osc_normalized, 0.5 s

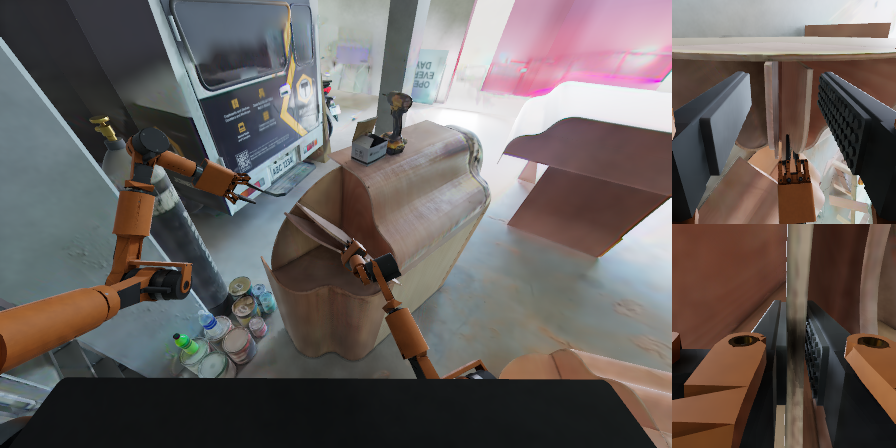R 668 -51 56, 83 7 -55, -47 62 -63, 8. L 705 279 268, 43 -56 -71, 43 -56 70, 41. Base. Camera 51 1 737, 74 0 -68, 0 -100 1

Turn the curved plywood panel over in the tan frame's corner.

[0.019, 0.001, -0.052, 0.000, -0.013, 0.014, 1.00, 0.000, 0.000, 0.000, 0.000, 0.000, 0.000, -0.13, 0.000, 0.000, 0.000]
